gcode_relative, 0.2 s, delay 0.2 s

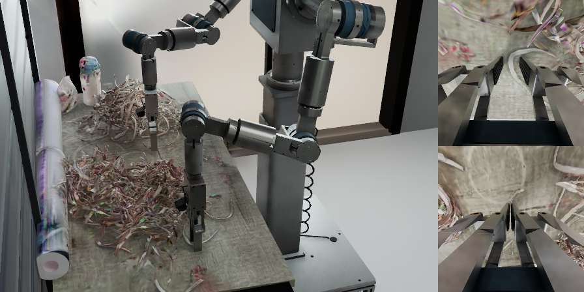R 436 -48 36, 0 1 -100, -16 -99 -1, 2. L 416 445 15, 0 0 -100, -2 -100 0, 33. Base. Camera 715 1716 1109, -24 -82 -52, -96 28 0

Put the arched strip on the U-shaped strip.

T1 G91 G1 X-0.3 Y0.0 Z-0.3 A0.0 B0.0 C0.0 S0.0
T2 G91 G1 X0.0 Y0.0 Z0.0 A0.0 B0.0 C0.0 S32.7
